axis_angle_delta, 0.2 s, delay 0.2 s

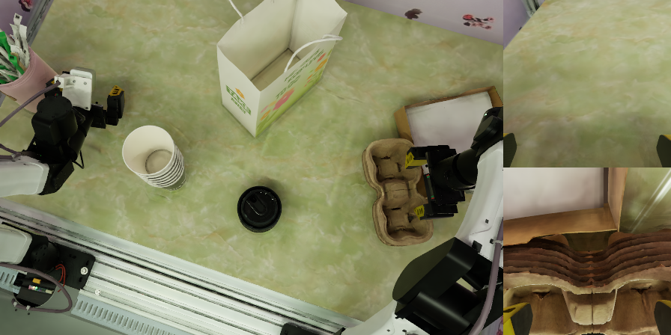R 361 -365 90, -13 25 -96, -91 -40 1, 79. L 371 336 60, 88 23 -42, 18 -97 -16, 93. Camera 116 -116 888, 22 8 -97, 31 -95 -1

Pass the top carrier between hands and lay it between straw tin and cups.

right position: -0.1 0.3 -1.2; rotation: 0.92 0.23 0.33 2.4; gripper: 7.8
left position: 0.0 0.0 0.0
